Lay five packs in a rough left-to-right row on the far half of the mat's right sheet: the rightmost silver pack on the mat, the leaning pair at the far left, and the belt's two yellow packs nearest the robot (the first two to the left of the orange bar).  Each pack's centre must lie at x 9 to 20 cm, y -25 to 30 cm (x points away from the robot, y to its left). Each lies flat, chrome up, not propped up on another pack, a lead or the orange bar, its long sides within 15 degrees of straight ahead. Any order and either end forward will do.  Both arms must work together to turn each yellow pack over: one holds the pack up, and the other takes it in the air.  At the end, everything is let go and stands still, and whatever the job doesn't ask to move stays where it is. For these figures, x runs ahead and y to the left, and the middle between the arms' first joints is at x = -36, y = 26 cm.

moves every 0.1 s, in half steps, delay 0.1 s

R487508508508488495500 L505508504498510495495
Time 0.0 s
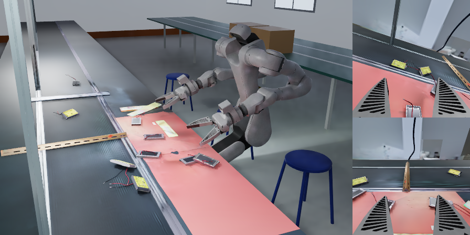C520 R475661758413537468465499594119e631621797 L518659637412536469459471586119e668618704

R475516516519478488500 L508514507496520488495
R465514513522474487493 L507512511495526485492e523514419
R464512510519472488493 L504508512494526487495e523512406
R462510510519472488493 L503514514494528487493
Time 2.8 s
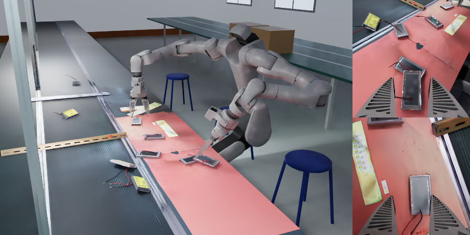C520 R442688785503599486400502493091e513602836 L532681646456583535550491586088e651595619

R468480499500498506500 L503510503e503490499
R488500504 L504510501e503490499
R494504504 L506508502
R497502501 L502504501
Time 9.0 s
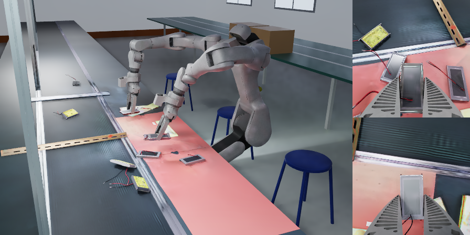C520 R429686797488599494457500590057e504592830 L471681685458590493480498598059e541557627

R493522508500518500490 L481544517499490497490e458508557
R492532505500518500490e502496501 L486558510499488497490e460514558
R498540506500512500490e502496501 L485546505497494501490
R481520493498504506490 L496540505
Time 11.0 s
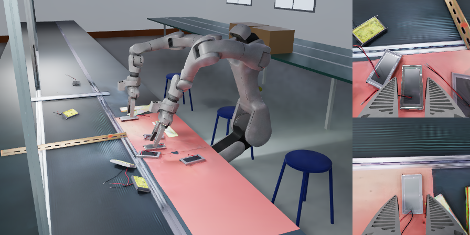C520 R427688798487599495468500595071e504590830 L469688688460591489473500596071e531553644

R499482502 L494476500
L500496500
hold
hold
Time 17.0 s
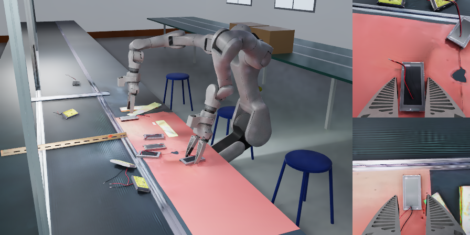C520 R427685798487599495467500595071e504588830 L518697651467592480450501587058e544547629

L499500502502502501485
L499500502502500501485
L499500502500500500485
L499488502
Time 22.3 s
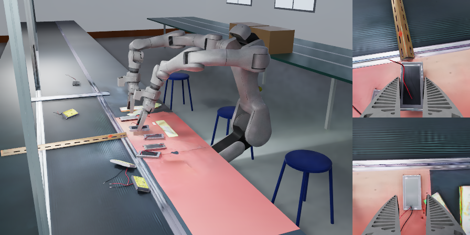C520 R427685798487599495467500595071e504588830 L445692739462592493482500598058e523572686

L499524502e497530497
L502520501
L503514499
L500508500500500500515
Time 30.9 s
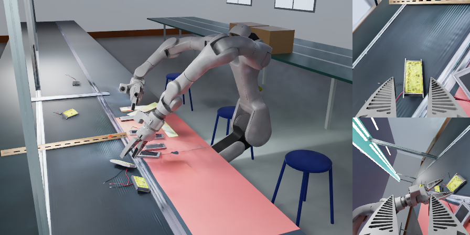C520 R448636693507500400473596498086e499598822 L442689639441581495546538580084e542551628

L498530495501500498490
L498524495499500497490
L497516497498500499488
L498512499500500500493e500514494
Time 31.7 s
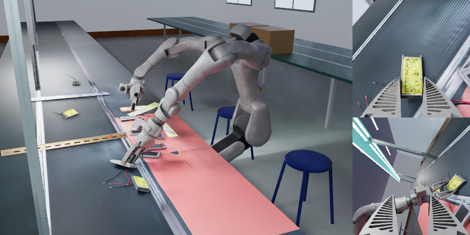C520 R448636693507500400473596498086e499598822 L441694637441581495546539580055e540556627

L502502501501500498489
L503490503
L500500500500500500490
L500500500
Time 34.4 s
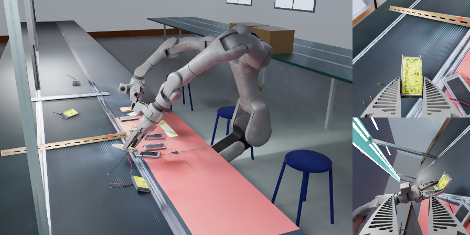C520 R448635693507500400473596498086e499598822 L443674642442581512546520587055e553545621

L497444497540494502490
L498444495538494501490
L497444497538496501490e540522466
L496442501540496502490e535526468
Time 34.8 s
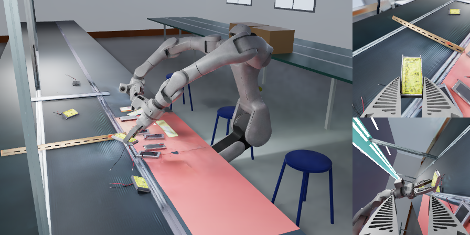C520 R448635693507500400473596498086e499598822 L442661644441574533543495590055e561547614

L506458496539494497490
L509458505539494497490
L507454511539494499490
L512462519539496499490
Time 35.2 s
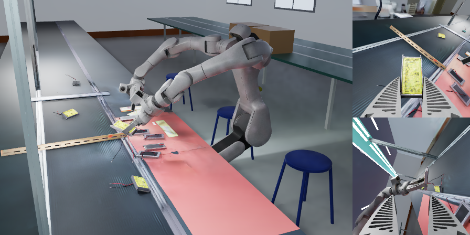C520 R448635693507500400473596498086e499598822 L443651645440563550540469586055e566551610

L513466528540496500490
L515474535540496500490
L516478538539496499490
L517486542539496499490e516546480
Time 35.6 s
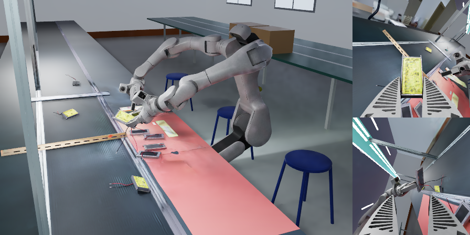C520 R448635693507500400473596498086e499598822 L446643652439546564538445575055e569556607

L519492547540496500490e515550482
L528510546542496496490
L525506547539496497490
L523502549539496499490
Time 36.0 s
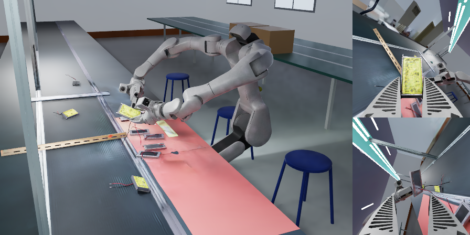C520 R448635693507500400473596498086e499598822 L449641662437526573536426557055e570565605

L522500551540496500490
L522502546541496498490
L520504544539498497490
L513508528522500499490
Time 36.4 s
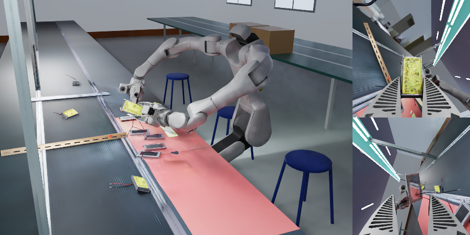C520 R448635693507500400473596498086e499598822 L453639671435505576534413535054e569573604

L512508526522498499490e496540501
L509496527530498500490e495548502
L516512521525498496490
L513514517522498497490
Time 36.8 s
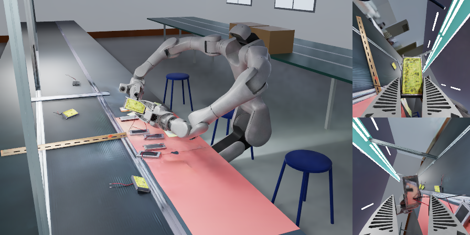C520 R448635693507500400473596498086e499598822 L454638675434494575534409522054e568580604

L510502520523498500490
L510506520522498499490
L508504513515500499490
L506502513515500499490
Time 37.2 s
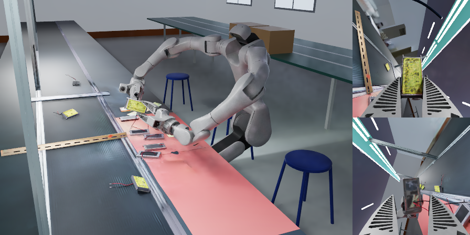C520 R448635693507500400473596498086e499598822 L456639678433482572533406508054e565587605

L504500512517498500490
L508504513519500500490
L508504513519500500490
L507506511513500498490e506534502
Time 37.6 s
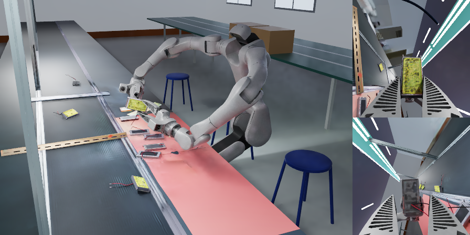C520 R448635693507500400473596498086e499598822 L456638680432473568533406496054e563591607

L504506506506500500490e511522498
L508518501
L506510502
L503502503
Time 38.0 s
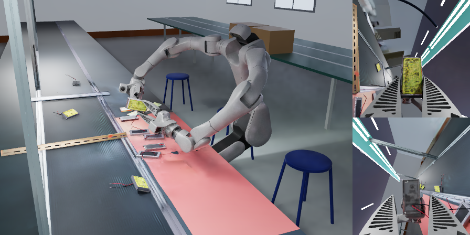C520 R448635693507500400473596498086e499598822 L456638680432471567533406493054e564595607

L503502503
L503502503
hold
hold
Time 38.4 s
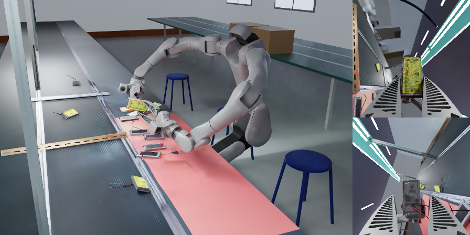C520 R448635693507500400473596498086e499598822 L456638681432471567533406493054e564595607

hold
R501500479
R502500460
R504500461
R505500468
R504500472
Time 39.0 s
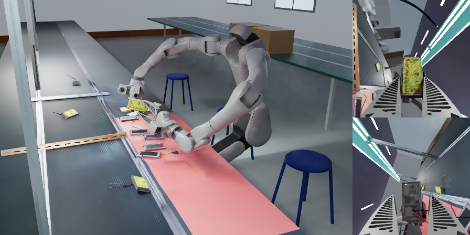C520 R448635687507499400473596498086e497598820 L456638681432471567534406493054e564595607

R503500475
R502500482
R501500485499500502496
R501500485
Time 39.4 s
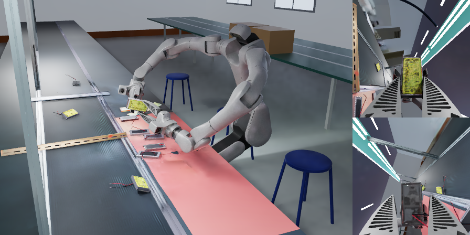C520 R448635683507499400472596497085e496598818 L456638681432471567534406493054e564595607

R501502485
R501502485
R501502492
R498500493502500501494
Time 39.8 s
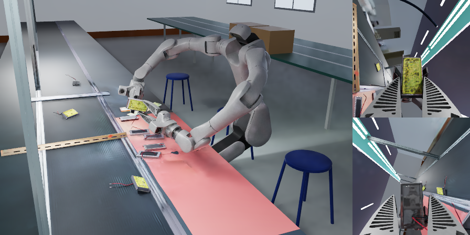C520 R449635681507499400472596497082e496599817 L456638681432471567534406493054e564595607

R500500489503500499494
R501496492500500500463
R502496494500500500466e503508499
R501500498500500500485
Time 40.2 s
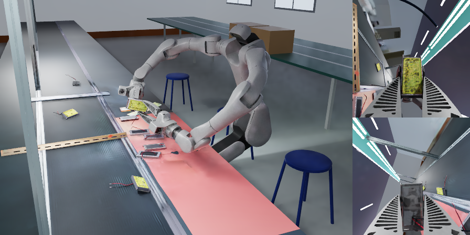C520 R449635679507500400472596498057e496599817 L456638680432471567534406493054e564595607

R502504501500500500486
R502502501500500500486
hold
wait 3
L502500501501500498525
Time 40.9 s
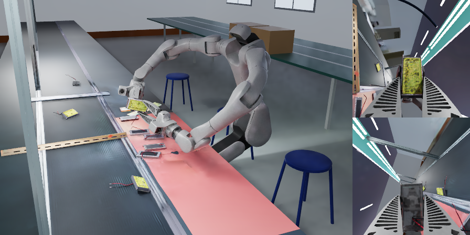C520 R449635680507499400472596498057e496600817 L456638680432471567534406493054e564595607

L502500501501500498525
L499498497500500500516
L496500494
L498498495
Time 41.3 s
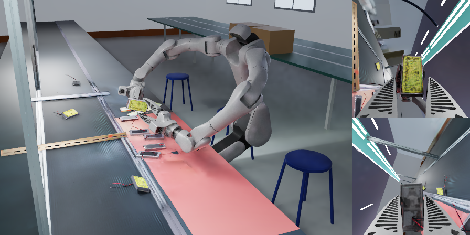C520 R449635680507499400472596498057e496600817 L457639681432471568533406493077e564595607

hold
hold
R488500528 L516508480
R478500556502500501490 L533516463
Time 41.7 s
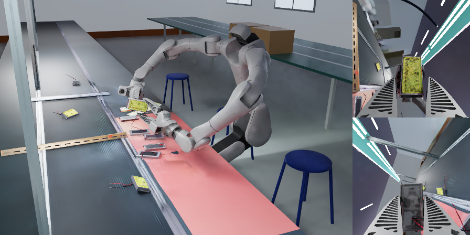C520 R448635681507499400472596497057e496599818 L458638680432471568534406493077e565595607

R481500546 L526516469
R485504548515502501490 L520518469491498501500e534502489
R484512562526504505490 L524520462484500503500e540498485
R484502550518504504490 L519524464487500500500
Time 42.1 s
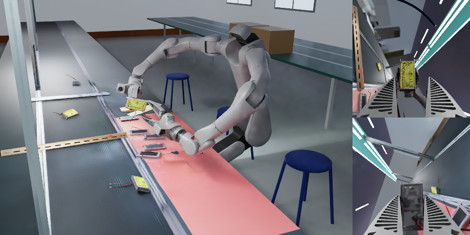C520 R444638692505510401470595508057e499597822 L463641673433473569535406498077e569594605

R489506549518504504490e523488530 L512520466480500501500
R491524560526504505490 L512518462470502506500
R492516550518504502490 L507510464476500506500
R492514550520504503490 L500512464476500506500
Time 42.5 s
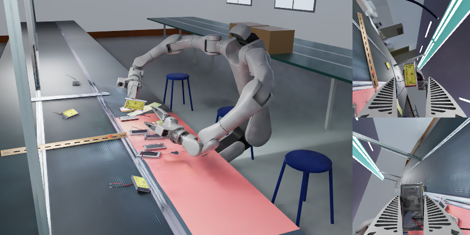C520 R442641702502524403467592522057e503593828 L466644667435483574538408512077e574591603

R491526560526506505490 L502520458468500505500
R494514547518504504490 L498510463475500504500e524486492
R494514547518504502490 L497508463476502506500
R493526559526504503490 L502528458471504504500
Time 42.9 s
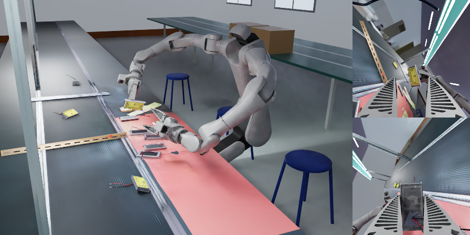C520 R440646712497539408465586538057e507590832 L466647661437495577542414528077e577588602

R496516545519504505490 L497518467478502503500
R494514545518504504490 L493508466475502504505
R493524559524504504490 L495516460469506504505
R496518547520504503490 L492506463477504504500
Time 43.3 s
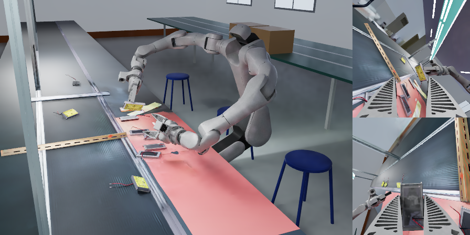C520 R438652723493554416464577553057e510588834 L467652654439509579545422543081e578585601

R496516545520504503490 L491506465477504504500
R494522557524504504490 L497514463469506504500
R496512541516502504490 L492506469478504503500
R494514545518502504490 L491504465477504504500
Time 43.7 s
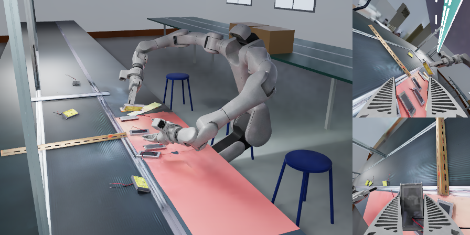C520 R436656732489565425463567564057e512587836 L466655647442521578548431554081e577581601

R493524559526504505490 L495516460469508504500
R495514543519504505490 L492506469478506503500
R496512541518504504490 L492506469478508503500
R495520556524504504490 L495514462471512504500
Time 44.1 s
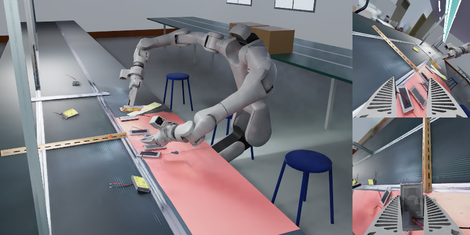C520 R434661743483576437463554576057e513586837 L466659640446535576552443563081e576578602

R498514542518502502490 L491506471480508503500
R499514538518504502490 L491506471478508503500
R497524554524506504490 L497514463469512504500
R500518540518502502490 L493506472478508503500
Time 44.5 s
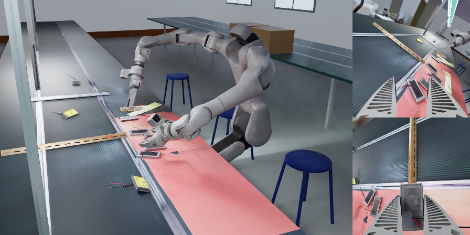C520 R432666755478585452464538585057e514586838 L465662633451549572558457569081e574575602

R500518540518502502490 L493506472480508503505
R497526554524504504490 L497516461471512502505
R501520539516502502490 L494508470478510503500
R500524536518504502490 L491506471479512505500
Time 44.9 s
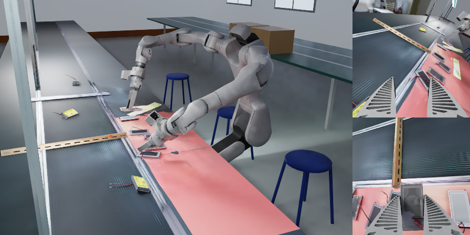C520 R430670764475590465465525590057e514586838 L465664627454559566563469571085e571572603

R497540550526506503490 L497516463473516505500
R498528529518502502490 L494510475480510503500
R501538520516502502490 L492508474480510503500
R499558527524504504490 L495516462471516504500
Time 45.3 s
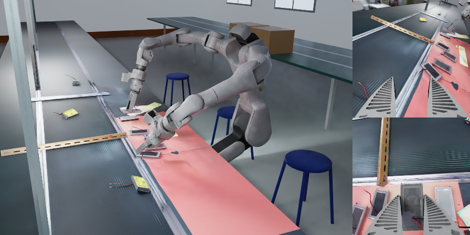C520 R429677772471594481468509594057e513586837 L465668620459569559570482569085e568570604

R504548518518504502490 L493508472480512503500
R504548506 L493508472480512503500
R505562504 L496520458469516504500
R506558506 L493518455466520507500
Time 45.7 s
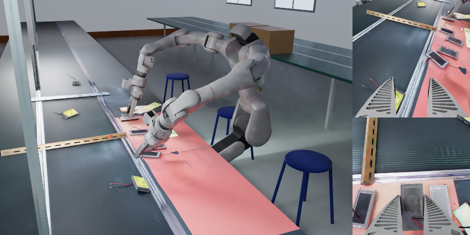C520 R428688775469594489469501595057e512587836 L464672612463579549577496564085e566568606

R506544502 L492516457468522507500
R504532501 L491520461469522508500
R504526501 L491522465469522508500
R504518501 L494522470469524508500
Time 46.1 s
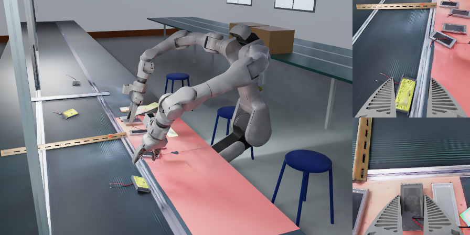C520 R428694775469594489469501595057e512589836 L464677603466587535586514550085e564567607

R504512501 L493520478469524508500
R502508501500498500516 L494520487472522507500e515498495
R502506501500498500516 L495520492474518508500e518502492
R504504501501500498513 L502528494488508504500
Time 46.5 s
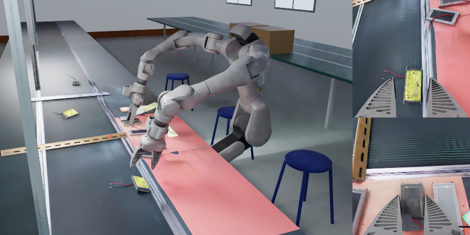C520 R428695775469594488469501595069e512589836 L462681599465591521591528531085e565566606

R504504501 L503524497
R506492500 L501514498
R506480500 L499506502
R503468499
